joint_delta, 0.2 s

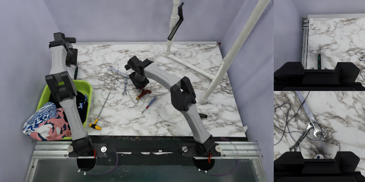R joints 41 138 121 -57 2 8, 372 15 24, 22 15 -96, 54 -84 0, 35. L joints 16 137 131 -59 4 14, 505 450 82, 42 5 -91, 2 -100 -5, 39. Camera -161 44 948, 49 0 -87, 0 -100 0

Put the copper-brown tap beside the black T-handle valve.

R501420499500502501465 L499504504497497498499
